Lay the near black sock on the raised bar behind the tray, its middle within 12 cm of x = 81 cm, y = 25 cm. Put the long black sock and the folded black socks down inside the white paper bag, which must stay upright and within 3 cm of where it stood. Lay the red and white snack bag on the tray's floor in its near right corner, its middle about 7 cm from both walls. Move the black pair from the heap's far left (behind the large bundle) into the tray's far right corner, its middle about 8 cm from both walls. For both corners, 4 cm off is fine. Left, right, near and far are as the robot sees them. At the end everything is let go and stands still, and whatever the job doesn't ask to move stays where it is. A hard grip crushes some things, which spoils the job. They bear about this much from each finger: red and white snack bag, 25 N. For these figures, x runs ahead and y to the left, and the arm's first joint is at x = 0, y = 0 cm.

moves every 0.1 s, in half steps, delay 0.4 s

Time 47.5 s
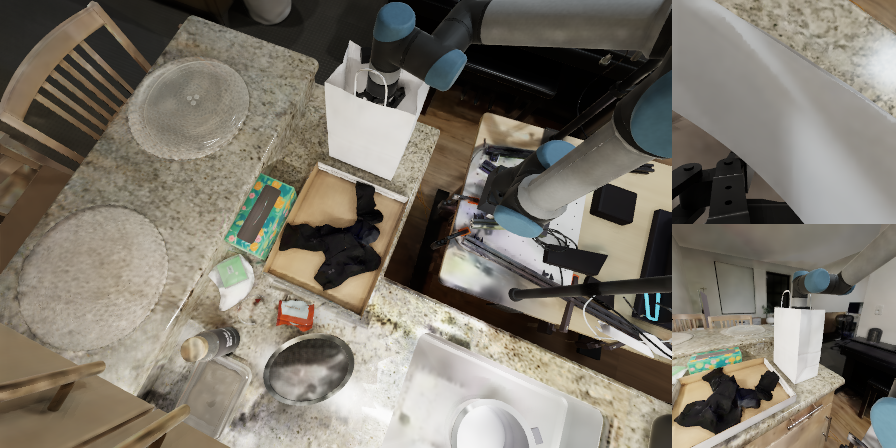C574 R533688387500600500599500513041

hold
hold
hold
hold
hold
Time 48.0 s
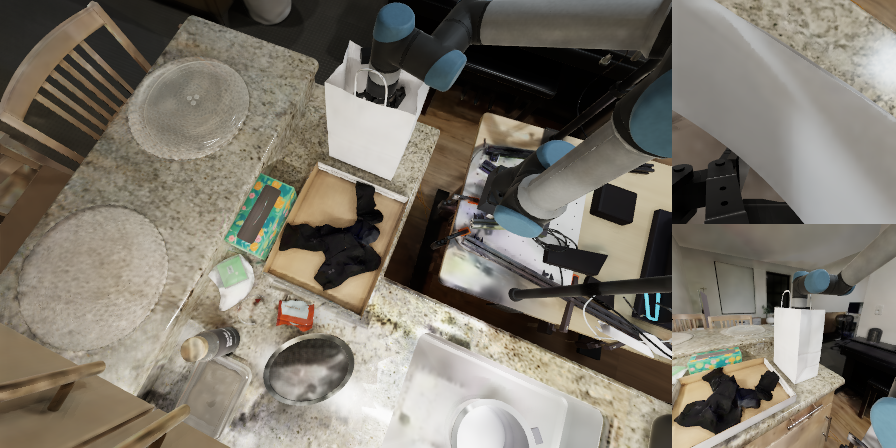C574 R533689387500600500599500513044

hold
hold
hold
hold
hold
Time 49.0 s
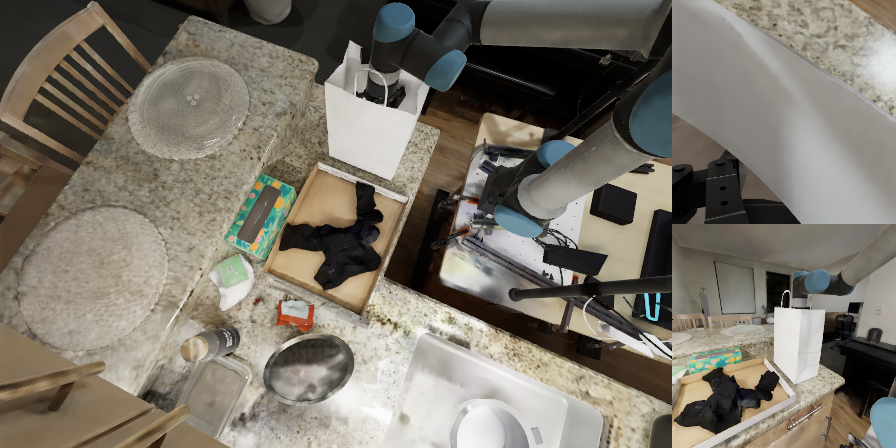C574 R533689387500600500599500513044

R500464500
R500424500
R498388500
R498348500
R498316500
R500296500
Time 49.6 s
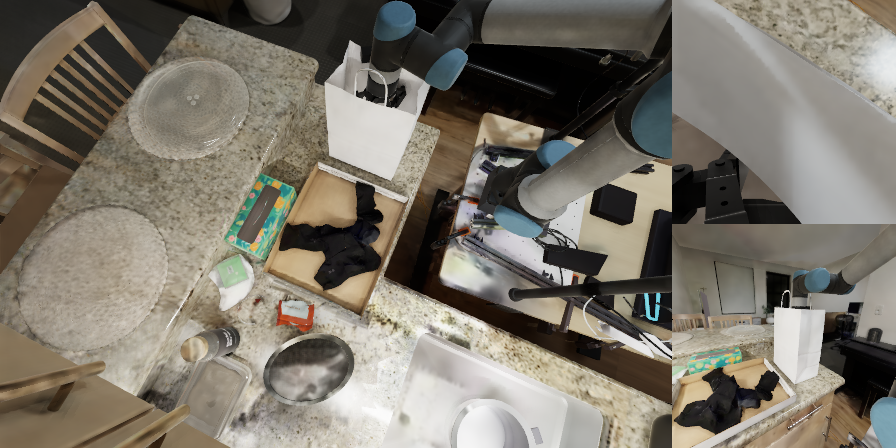C574 R533687387500600500599500513044

R500284500
R500280500
R502278499
R500278492
R497278485
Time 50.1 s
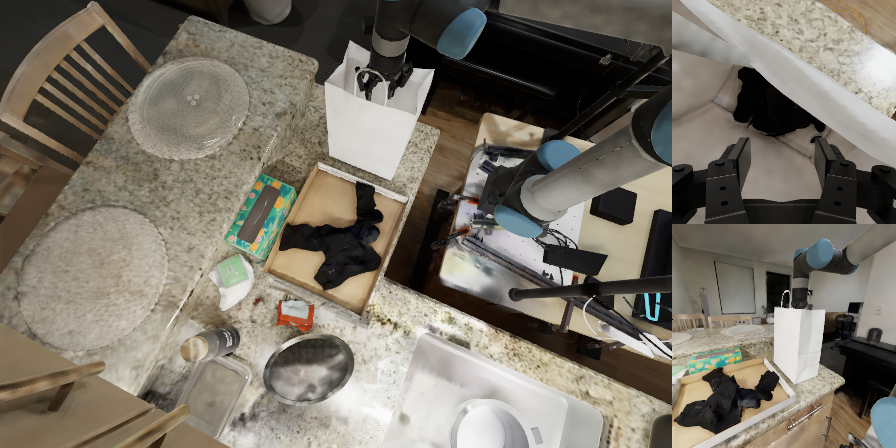C574 R533665387500600500599500513044

R477316441
R458354398
R441410357
R429454328
R420484311
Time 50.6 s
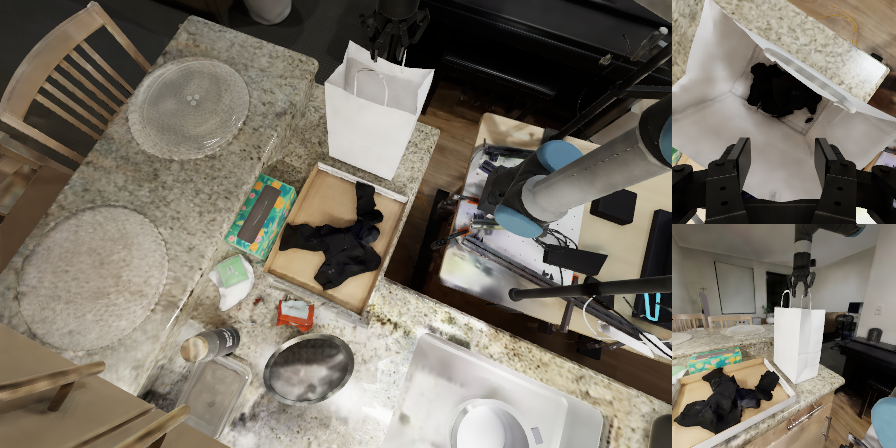C574 R532632386500600500599500513044

R418502305
R419522301
R421536299502500499500
R431568308507500497500
R444594317511500496500
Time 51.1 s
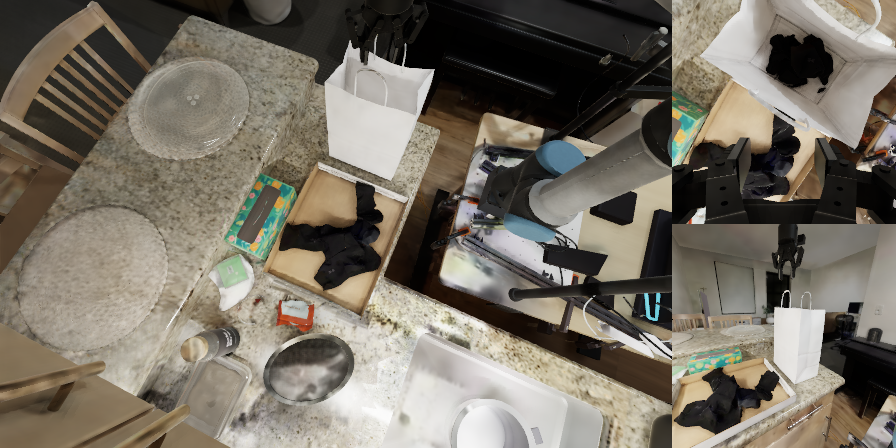C574 R524618366500600500599500513044

R466632346517500496540
R486664372523500497540
R510688410526502496540
R527704438530502497540
R540714460530502495525
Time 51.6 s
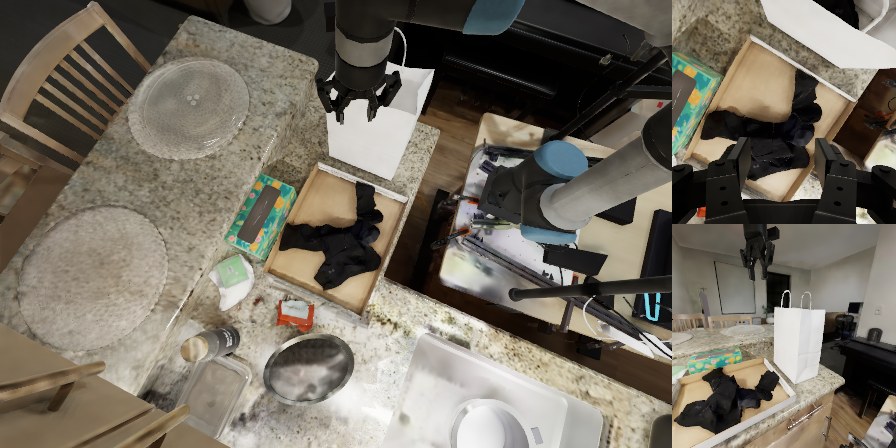C574 R513624337500600503599499513044

R549718474532500495511
R554720482532500495500
R557720486532500495500
R555718494530500495500
R553714500528502496500
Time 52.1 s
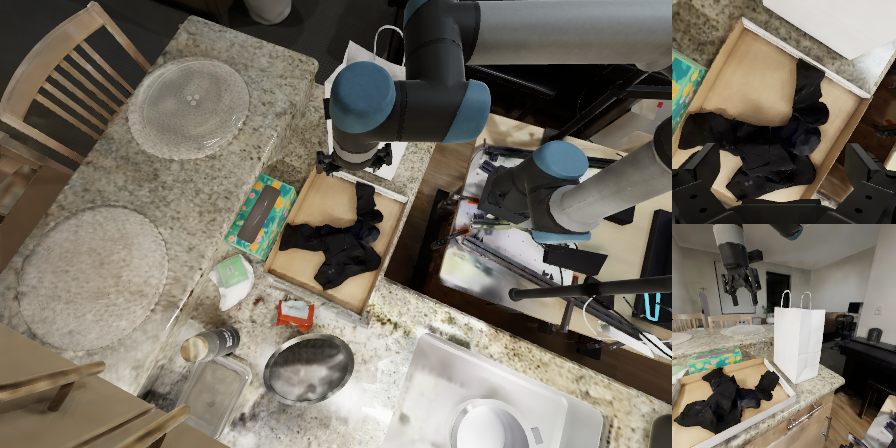C574 R514651323502599516599496512085

R545698510522500495500
R537684519517500496500
R528648523511500496500
R519620525507500497500
R512580519
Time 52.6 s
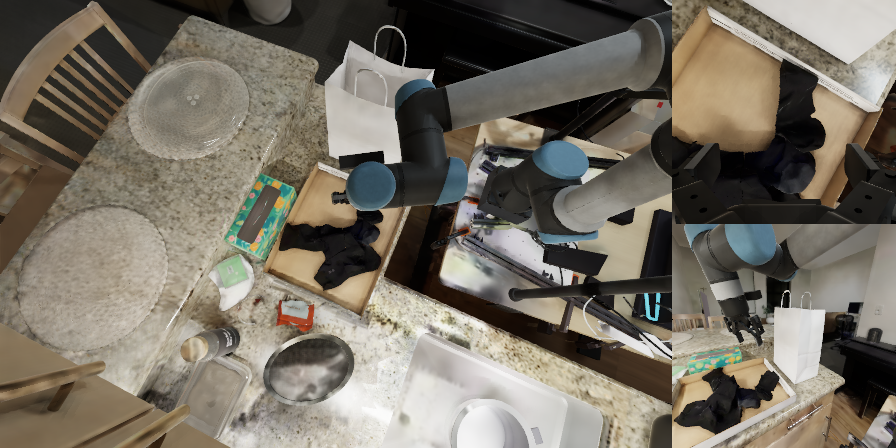C574 R522683321504595531599492510084

R507552514
R504530509
R503518505
R503512505
R501508502
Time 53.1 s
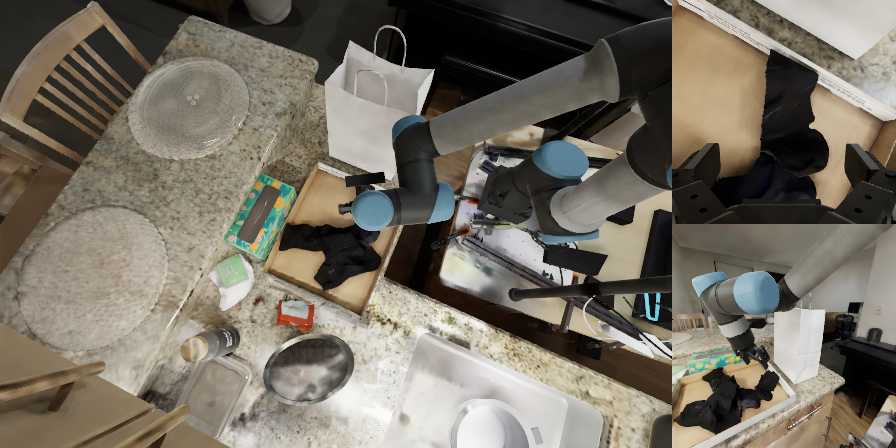C574 R526703324505593537599490510084

R501506502
R501504502
hold
hold
hold
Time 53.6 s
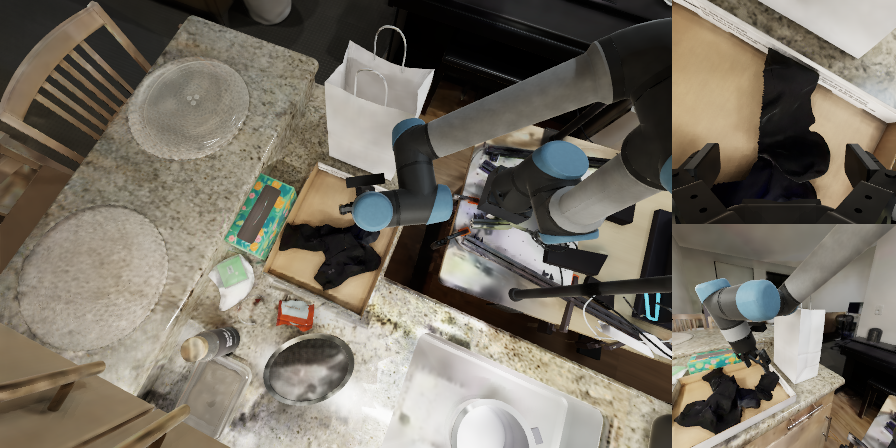C574 R526706325506593537599490510084

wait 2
R499510504502502500500
R500520508
R501530513504504499500
R503538515
R504542517505504497500
R504544519505504497500
R504546519505504497500
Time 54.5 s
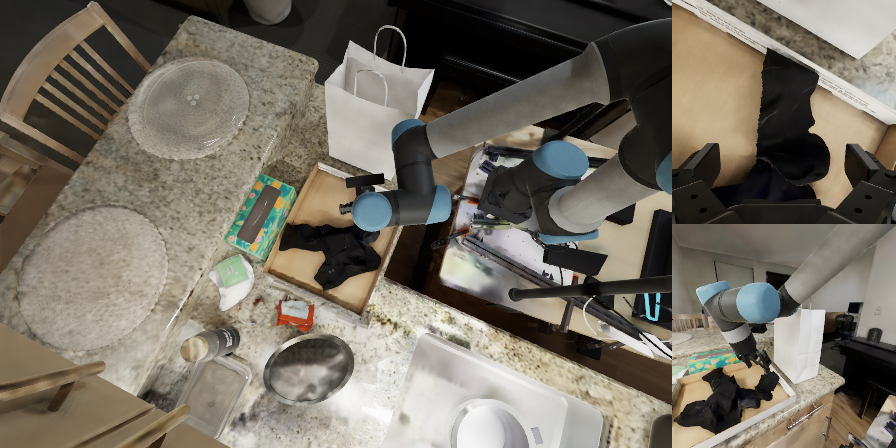C574 R526707326506592538599490509084

R504542519504504499500
R504542519
R504540517
R504540517
R503538515500502498500
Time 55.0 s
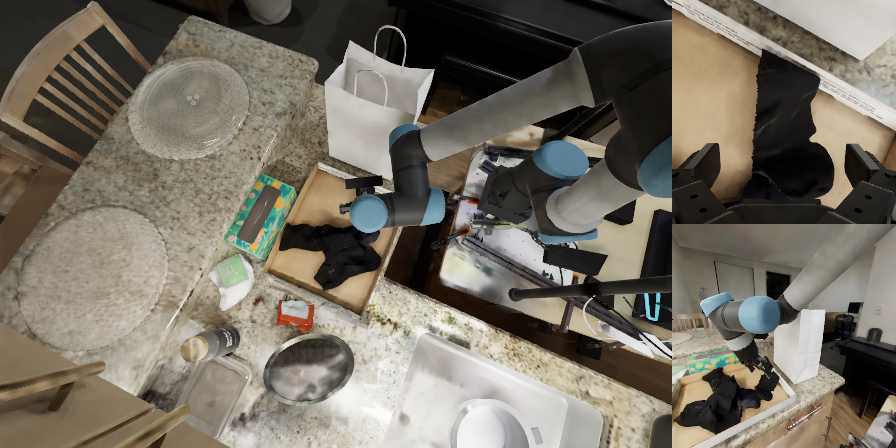C574 R527713328508591540599488507084

R503532513
R503528513
R502526511
R502524511
R502522511
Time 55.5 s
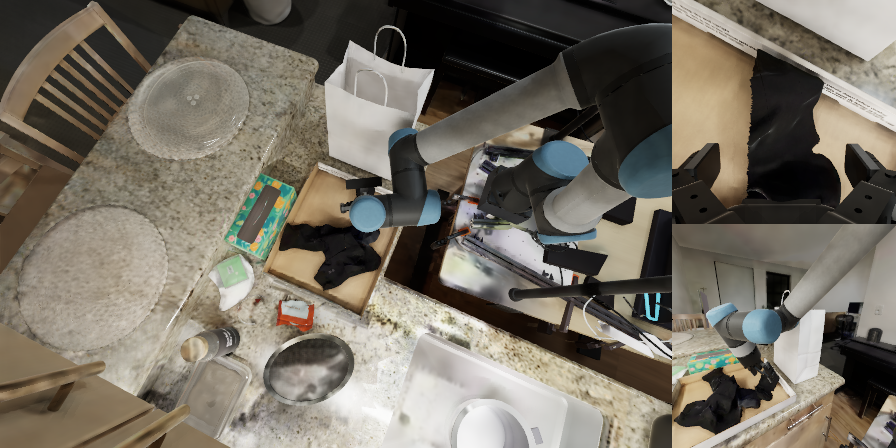C574 R527719331509591540599488506084

R502522509
R502520509
R502518509
R503516507
R501514506
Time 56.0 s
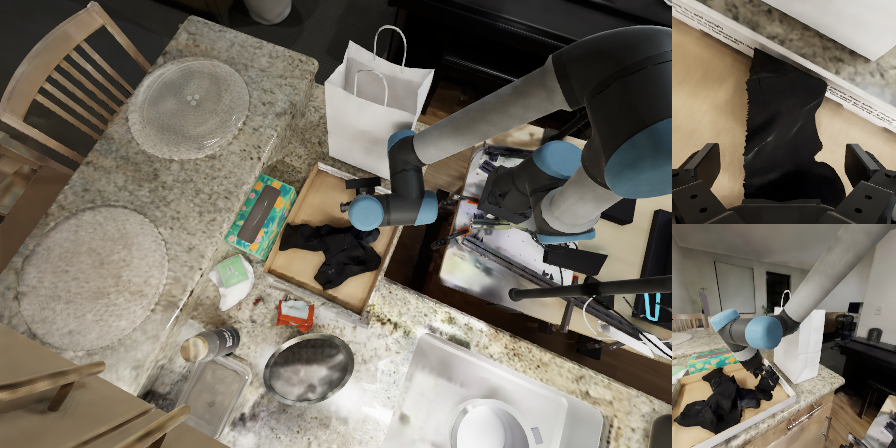C574 R528723333510591540599487505084

R501512504
R501510504
R501510504
R501508504
R501508504
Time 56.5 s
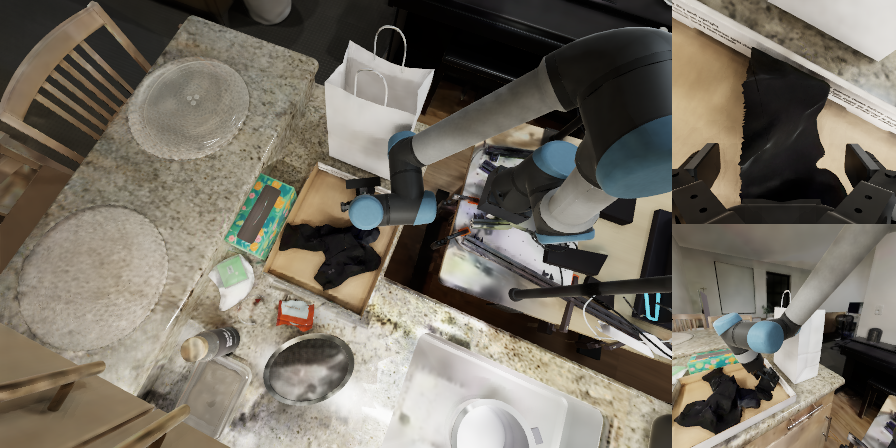C574 R528726334510591540599487505084

R501508504
R501508502
R501508502
R500508502
R499508504
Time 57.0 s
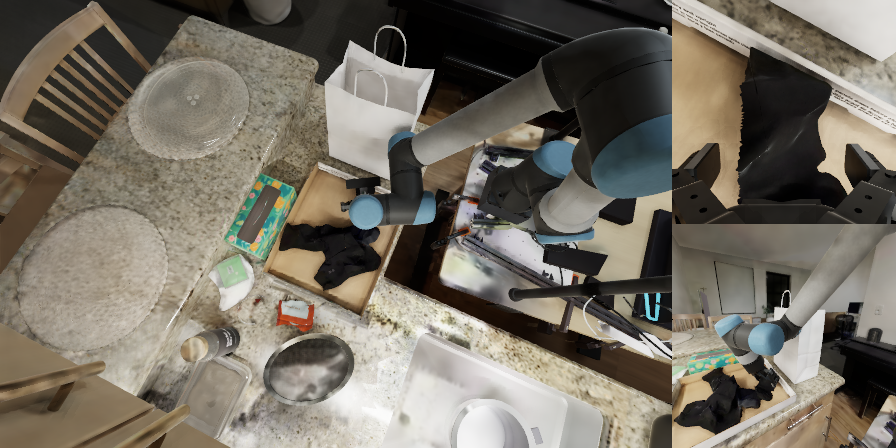C574 R528727334510591540599487505084

R499510504
R501510504
R501510504
R501508502
R501506502500500500460
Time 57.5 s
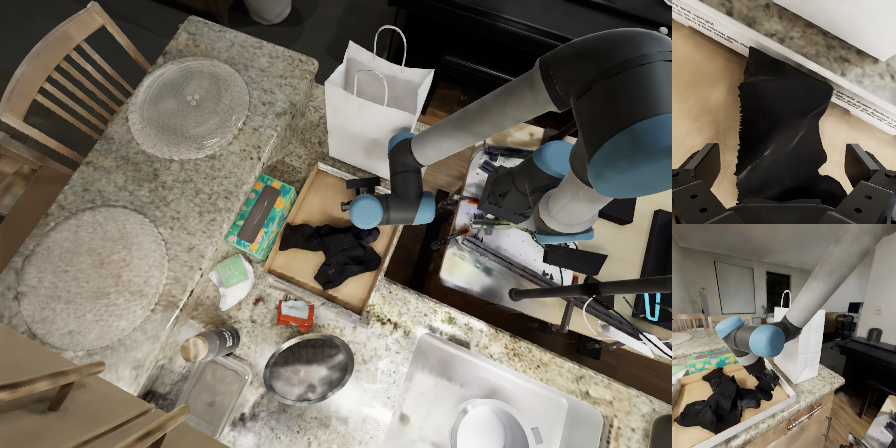C574 R528728335510591540599487505084

R500504500500500500460
R500502500500500500460
hold
R500500500500500500460
R500500500500500500460
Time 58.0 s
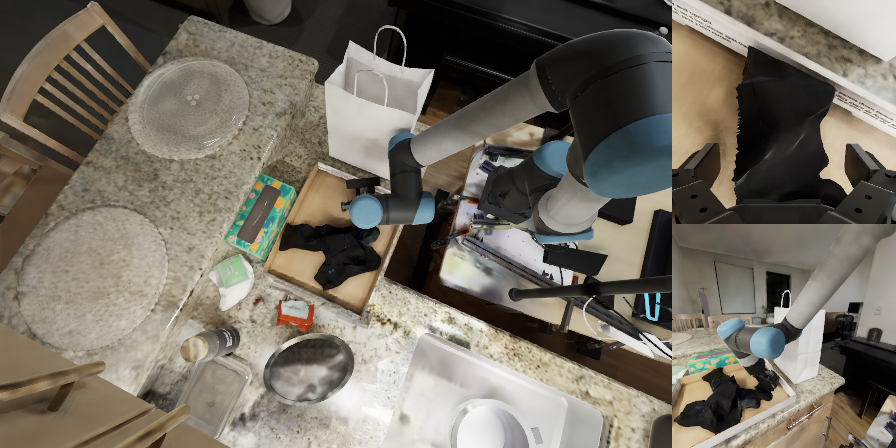C574 R528729335510591540599487505084

R500500500500500500460
R500500500500500500460
R500500500500500500469
R500500500500500500472
R500500500500500500475
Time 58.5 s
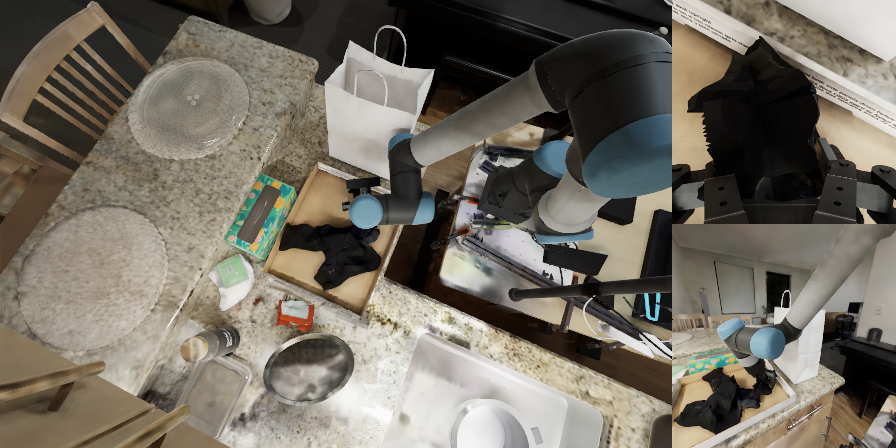C574 R528729335510591540599487505038

R500500500500500500477
R500500500500500500480
R500500500500500500480
R500500500500500500481
R500500500500500500482
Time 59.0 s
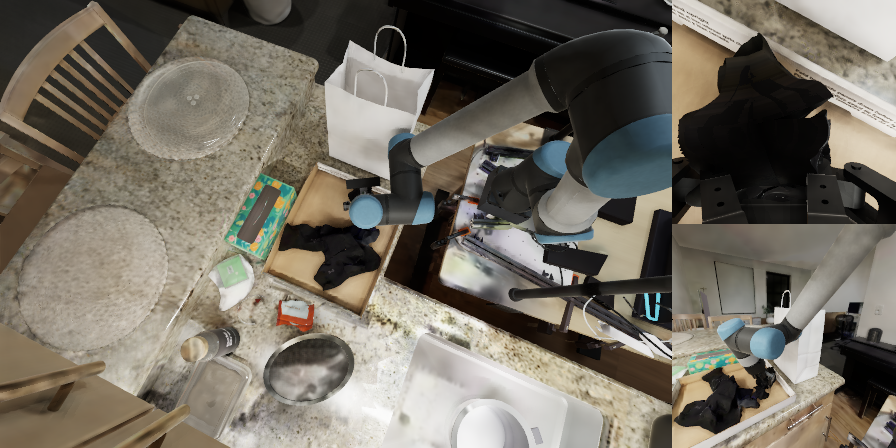C574 R528729335510591540599487505020

R500500500500500500484
R500500500500500500490
R500500500500500500490
R500500500500500500490
hold
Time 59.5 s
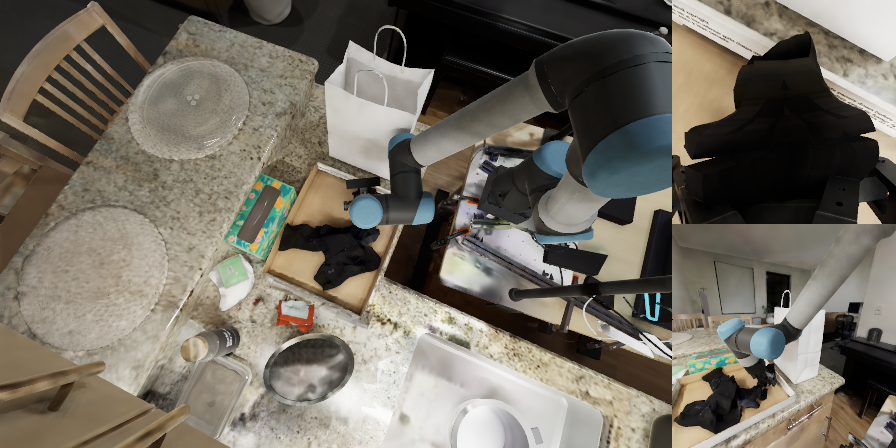C574 R528729335510591540599487505010

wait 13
R499482498
R499466496
R497428493
R494394490
R491364486
R490342483
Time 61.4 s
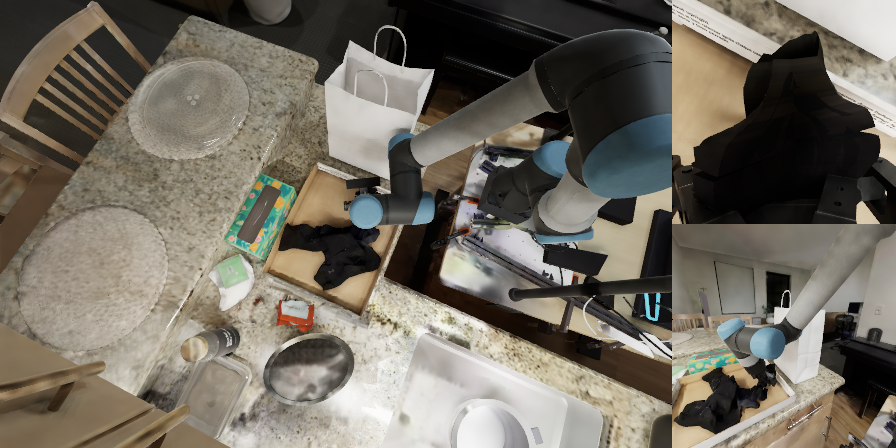C574 R528729335510591540599487505010

R483330484
R479324485501502504490
R457328492501504504490
R437334498503506507490
R396356513504510507490
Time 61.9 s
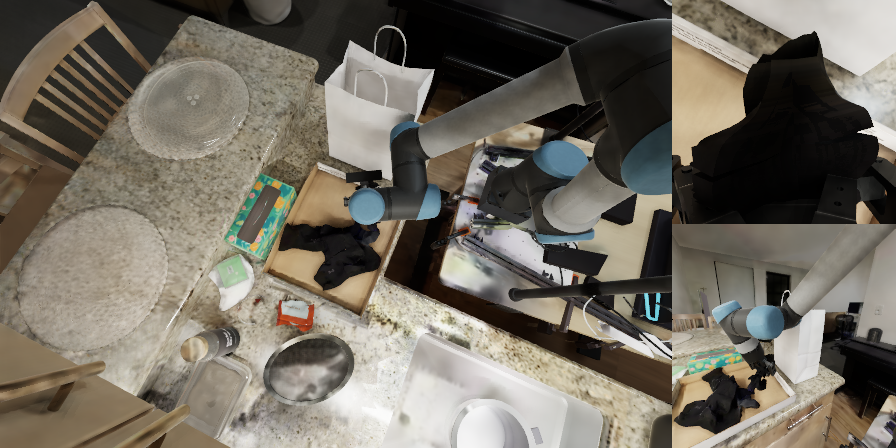C574 R528715334510591541599486505010

R365376526506514510490
R335408540507516512490
R314438550507518512490
R303460555509520512490
R297472560509520512490
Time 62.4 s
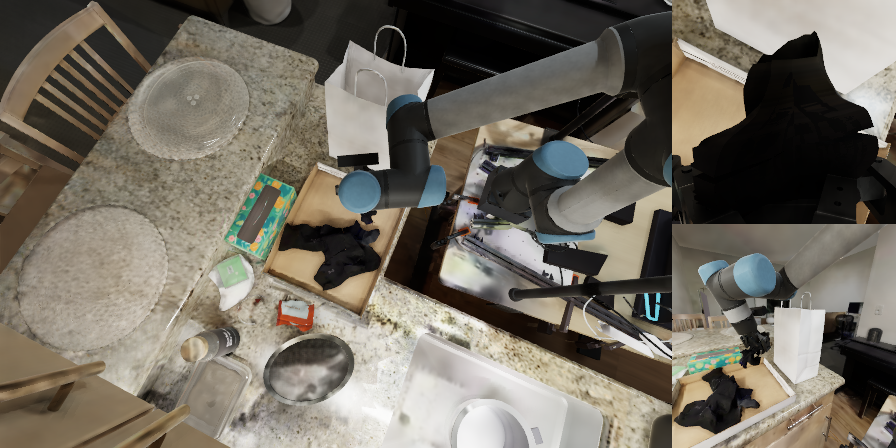C574 R520691334510591541599488503010

R295480562509522512490
R295484562509522512490
R295486562509522512490
R294486563509522512490
R297490562507522512490
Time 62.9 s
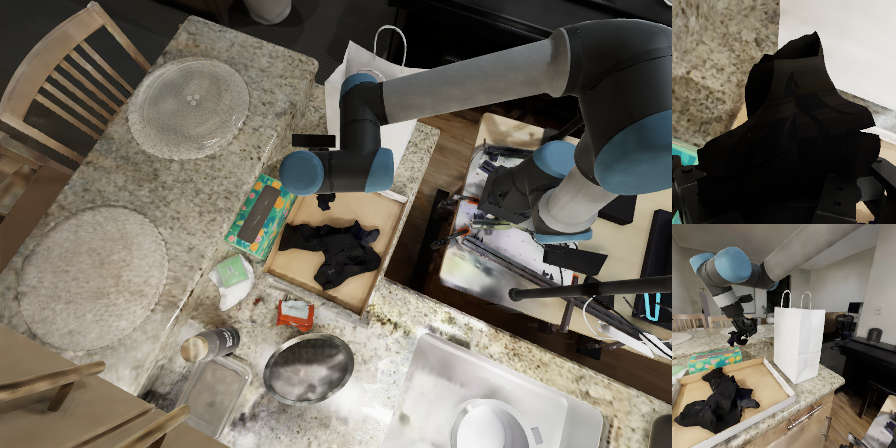C574 R493681340508589544600494493010

R299492562507520512490
R325512556507518512490
R351532552506516510490
R390558542504512507490
R420578535503510505490
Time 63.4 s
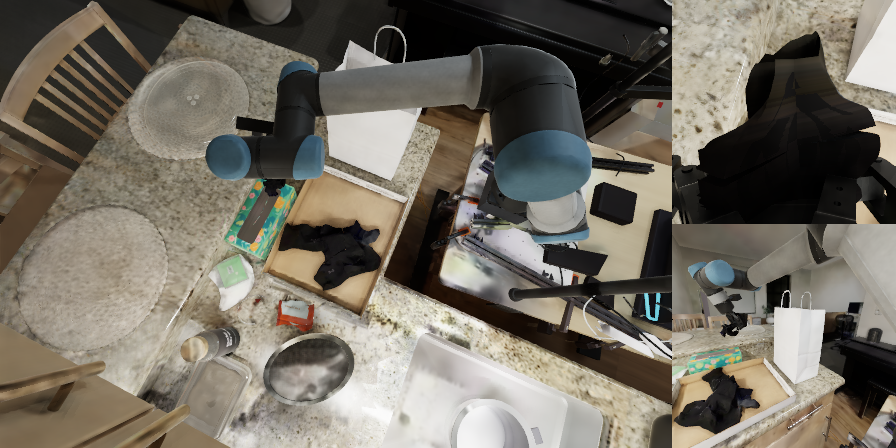C574 R462679350508588547598501482010

R451592528503506503490
R472602522
R486592517
R495582513
R498560508500500500540
